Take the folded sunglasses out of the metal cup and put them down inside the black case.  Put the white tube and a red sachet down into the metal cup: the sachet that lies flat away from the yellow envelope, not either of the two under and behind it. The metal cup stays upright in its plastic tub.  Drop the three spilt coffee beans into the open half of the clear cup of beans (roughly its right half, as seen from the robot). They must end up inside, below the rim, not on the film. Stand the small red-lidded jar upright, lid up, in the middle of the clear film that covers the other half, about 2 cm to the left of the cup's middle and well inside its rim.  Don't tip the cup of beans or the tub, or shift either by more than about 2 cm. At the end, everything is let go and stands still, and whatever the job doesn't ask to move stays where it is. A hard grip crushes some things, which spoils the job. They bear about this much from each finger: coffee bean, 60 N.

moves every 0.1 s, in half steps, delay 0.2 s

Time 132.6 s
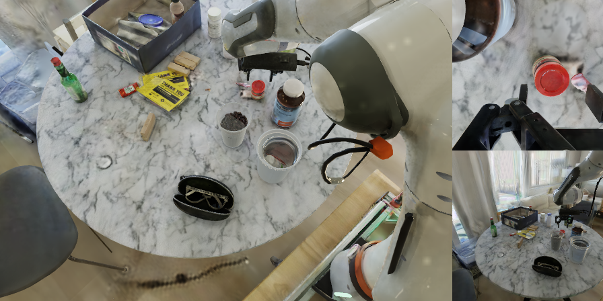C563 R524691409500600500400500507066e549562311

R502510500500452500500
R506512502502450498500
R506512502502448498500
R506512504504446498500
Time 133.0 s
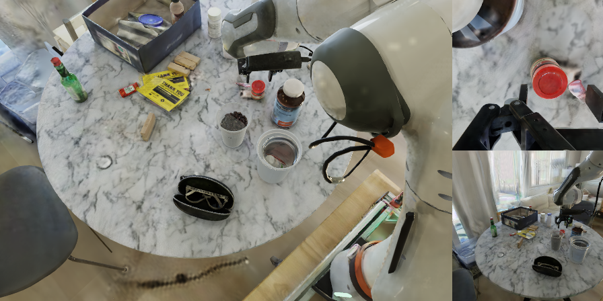C563 R524692408499600499401499488066e549562312

R506512506504446498500
R508512508504446496500
R507512510506446496500
R507512512506446496500
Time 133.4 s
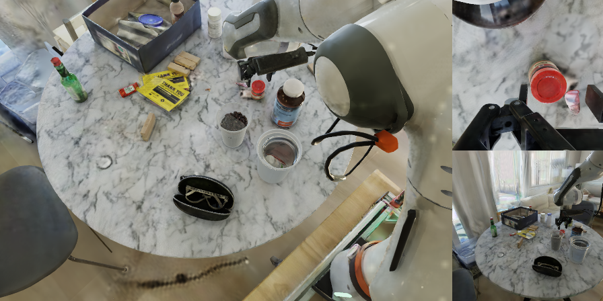C563 R524693407499600497407498464066e550562313

R505512512506446498500
R505514512506460498500
R505518512506474498500
R505522512508486496500
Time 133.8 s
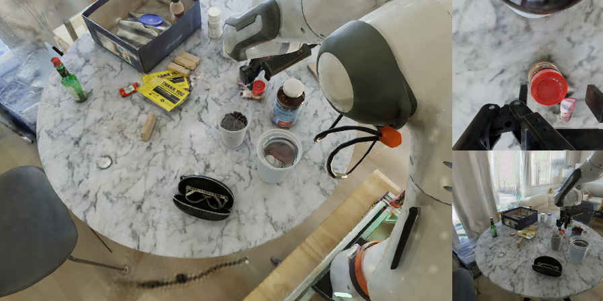C563 R524695407499600497419497442066e551563314

R503526512508492496500
R503528512506494496500
R503524510506496498500
R503522512506496498500
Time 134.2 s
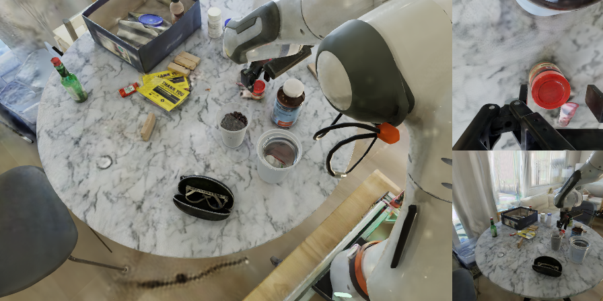C563 R524697407499600497423498437066e551564316

R503522512506496498500
R503516512506496498500
R501514512506496498500
R501512512508496498500
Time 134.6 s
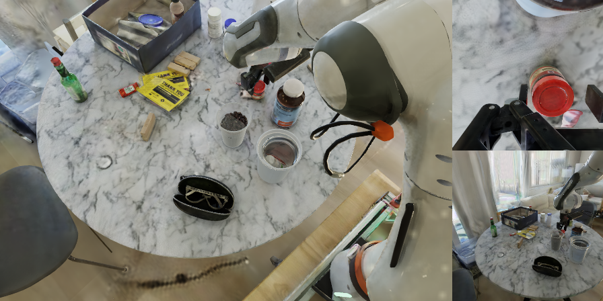C563 R525700407500600497423498436066e551565317

R501508512508496500500
R501506512506496500500
R501504510506498500500
R501504510506498498500
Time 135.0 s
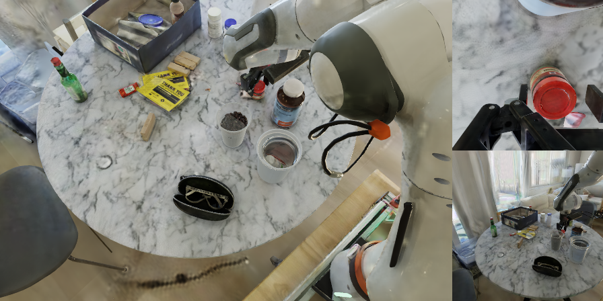C563 R525702407500600497423498436066e550566317

R501502510506498498460
R502504506504498498460
R504502504504498498460
R504502500502498498460
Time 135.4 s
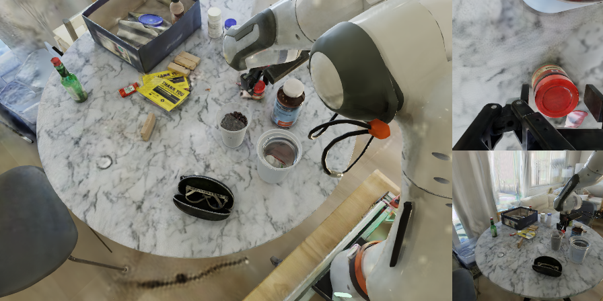C563 R524702408500600499423499436058e550566318

R504500500502500500460
R504500498500500500460
R504500498500500500460
hold
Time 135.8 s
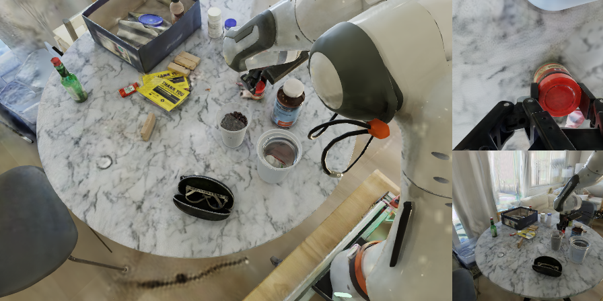C563 R524702408500600499424500435045e550566318

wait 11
R508488498
R510474497
R516458495
R519442491
R521424487
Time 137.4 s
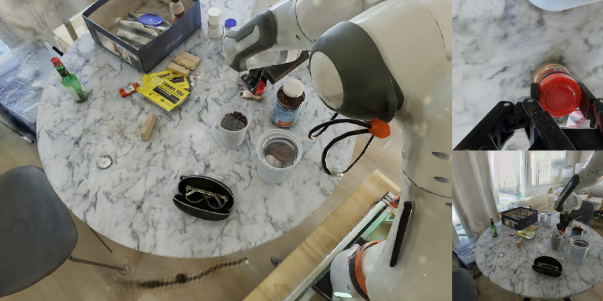C563 R525702409500600500424500435045e551566318

R525416477
R530406468
R530400462
R519394447496508500490
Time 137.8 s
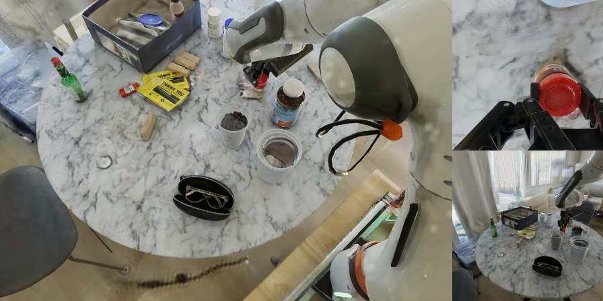C563 R526694411500600502425501434045e553563315

R503392434496514500490
R485392413494522498490
R469392398494526498490
R458400388494530498490
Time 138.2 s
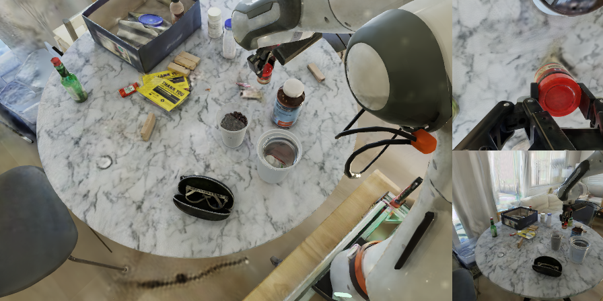C563 R528681409499600502423501436045e557556309

R454406383494532500490
R458418382494534500490
R462426384494534500490
R464434388496532498490
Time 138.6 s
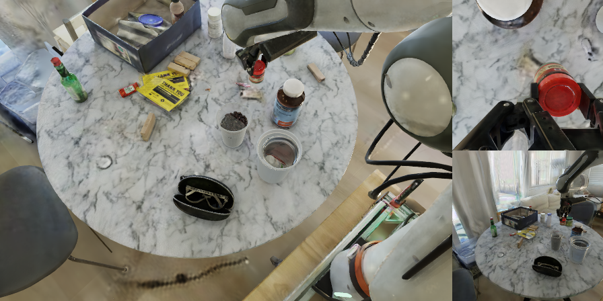C563 R519668398500600502416501445045e561549298

R464440392496530498490
R464448394496528500490
R463454398494528500490
R467462400494526500490
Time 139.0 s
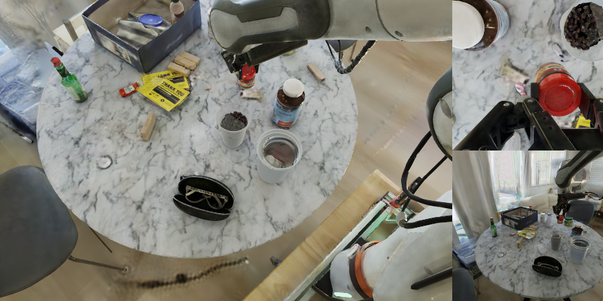C563 R511659386500600502410501457045e565545289

R469468404494524498490
R469478408496520498490
R471488410496518498490
R480508423496516498490
